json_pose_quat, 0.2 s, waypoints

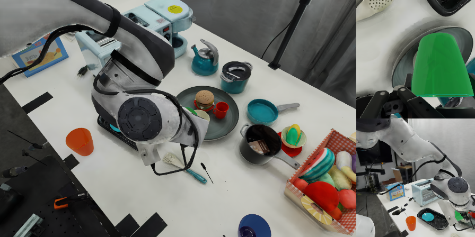R 594 -30 134, 56 23 -80, 28 85 44, 76. Camera 305 -293 688, 41 42 -81, 71 -70 0
{"arm": {"position": [0.594, -0.030, 0.134], "rotation": [0.261, 0.204, 0.926, 0.180], "gripper": 0.076}}

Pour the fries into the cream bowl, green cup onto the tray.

{"arm": {"position": [0.625, 0.021, 0.134], "rotation": [0.201, 0.259, 0.917, 0.227], "gripper": 0.036}}
